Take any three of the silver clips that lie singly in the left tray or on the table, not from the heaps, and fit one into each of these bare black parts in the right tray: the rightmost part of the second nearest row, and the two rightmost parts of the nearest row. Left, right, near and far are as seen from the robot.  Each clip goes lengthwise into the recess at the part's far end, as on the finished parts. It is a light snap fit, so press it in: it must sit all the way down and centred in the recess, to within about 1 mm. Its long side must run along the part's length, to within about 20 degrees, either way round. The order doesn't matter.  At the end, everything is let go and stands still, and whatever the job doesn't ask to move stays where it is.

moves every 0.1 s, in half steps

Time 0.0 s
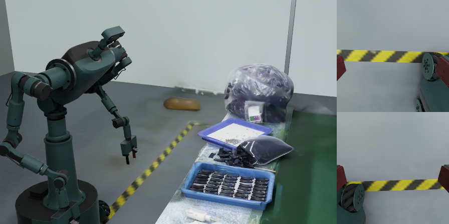C520 R384801641511599494461498408086e314692664 L437802842510599496465500406086e380683870

R500500494e499500496
R494502479497502499500e494496490 L489502500
R487502458492504497500e487492477 L489502500
R479502437490506496500e480488467 L494502500
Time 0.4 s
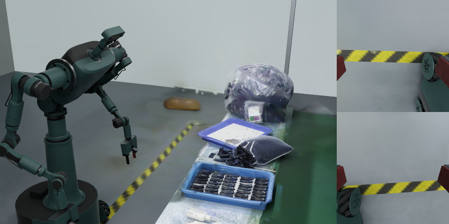C520 R383801634513599490458496409086e312691660 L438802842510599496465500406086e380683870

R473502416487508494500e476484456 L496502500
R470496398484510491500e471478445 L496500501
R466488382483508490500e468470435
R466480371484508487500e467464427
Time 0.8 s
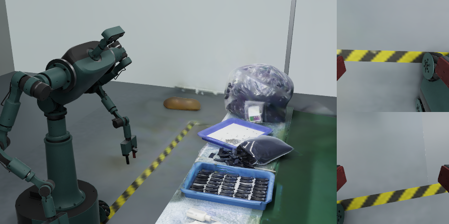C520 R376800611519596477450489414086e306686647 L437802842510599497465500406086e380683870

R465472363483508485500e468456420
R464460355483506485500e468446416
R464448355488502486500e471438412
R467436358491500484500e477428410
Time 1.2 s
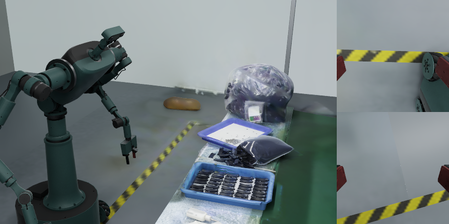C520 R369790581529590467444488418086e300674629 L437802842510599497465500406086e380683870

R472426360493500483500e483418408
R475416368497498486500e490410409
R478406380502496488500e497404413
R481400389505496491500e506396418
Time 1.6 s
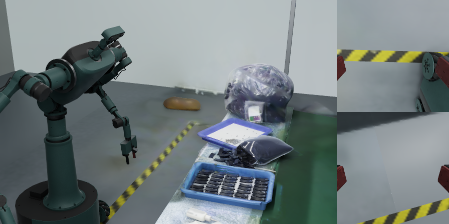C520 R365771553539586467442495418086e299654610 L437802842510599497465500406086e380683870

R485392398509494494500e516392422
R489388412513494499500e524388430
R489386425516496502500e533390437
R491384435516494507500e540388445
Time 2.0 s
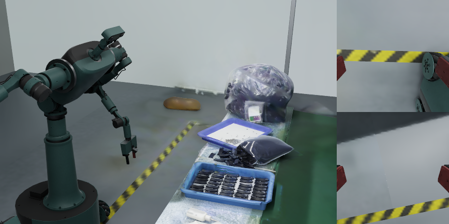C520 R362747536541589478445504417086e304631595 L437802842510599497465500406086e380683870

R494384447518500512500e549390455
R497382456517502517500e554394463
R499382464516502517500e560398472
R500386472516504519500e563406479
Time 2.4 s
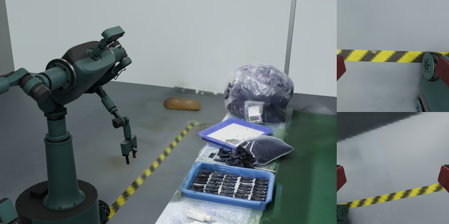C520 R361722527529595490441509420086e316608588 L437802842510599497465500406086e380683870

R500394483515508522500e566414487
R502398488512508523500e562422494
R505402491509508522500e559432498
R507412495508510520500e556442501
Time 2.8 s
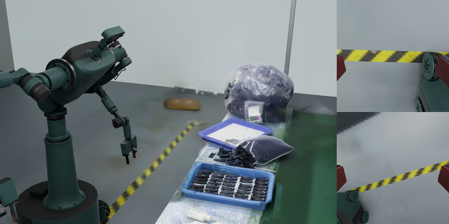C520 R362700525513599497434506426086e329592587 L437802842510599497465500406086e380683870

R508422499506510519500e551450503
R506434500505508517500e543460506
R505448502503506514500e536470505
R505464502502504510500e524478506
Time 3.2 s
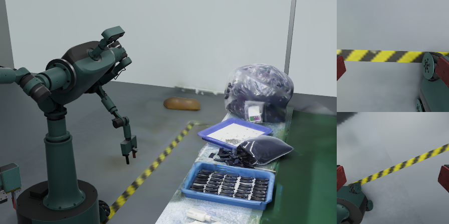C520 R364688525501600500428501430086e337584588 L437802842510599497465500406086e380683870

R503478501e514488503
R500492500e505494502
hold
hold
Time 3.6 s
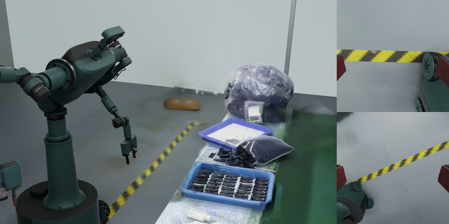C520 R364686526500600500428500431086e340583588 L437802842510599497465500406086e380683870

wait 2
B504503506
B509505511
B513508515
B515510517
B516510518
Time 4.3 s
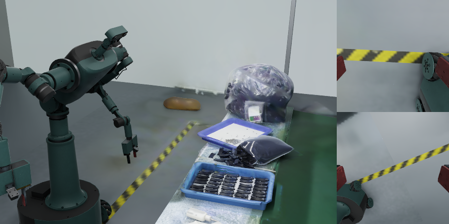C520 R373686527499600500430500429086e347583589 L439802845510599497467500406086e381683872

B516510519
B516510519
B516510519
B516510519
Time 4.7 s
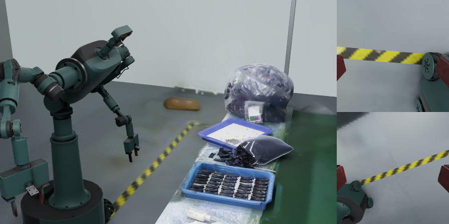C520 R387686530499600500433500426086e359583590 L441802850510599497470500404086e382683874

B516510518
B516510518
B516510518
B516510519
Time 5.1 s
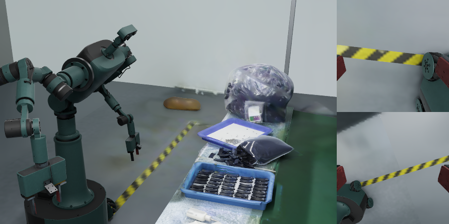C520 R400686533499600500435500424086e370583592 L443802855510599498474500403086e383683877

B515510519
B515510519
B516510519
B516510518
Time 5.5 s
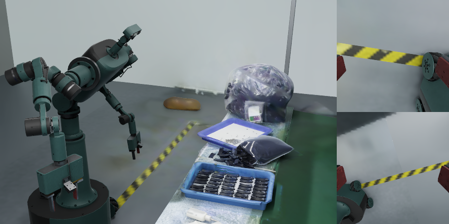C520 R414686537499600500438500421086e382583595 L445802860510599498478500403086e384683880

B516510518
B516510518
B516510519
B516510519
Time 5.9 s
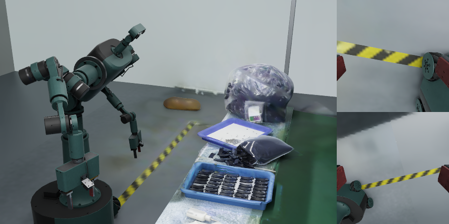C520 R428686541499600500441500419086e393583598 L446802865511599498481500402086e385683883

B516510519
B516510519
B516510518
B516510518
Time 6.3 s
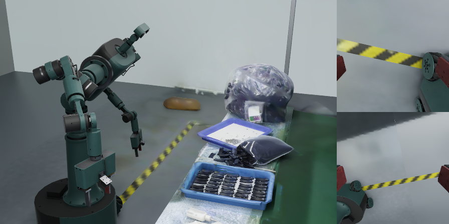C520 R441686545499600500444500417086e404583601 L448802870511599499485500401086e386683886

B516510518
B516510519
B516510519
B516510519
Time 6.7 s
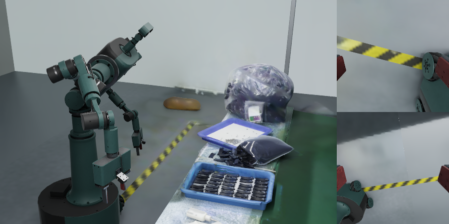C520 R453686550499600500447500415086e414583604 L449802875511599499488500401086e387683888

B516510519
B516510519
B516510519
B516510518
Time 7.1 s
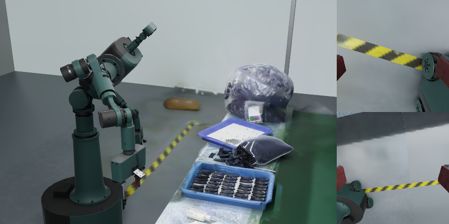C520 R468686556499600500450500413086e427583609 L450802881511599500492500400086e387683891

B516510518
B516510518
B516510518
B516510519
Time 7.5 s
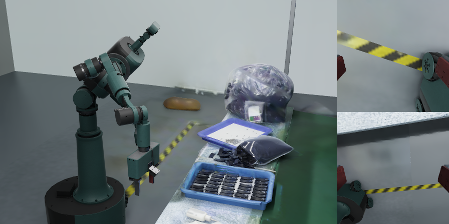C520 R480686562499600500454500411086e437583614 L451802886511599500496500400086e388683894

B516509519
B516509519
B516509519
B516510518
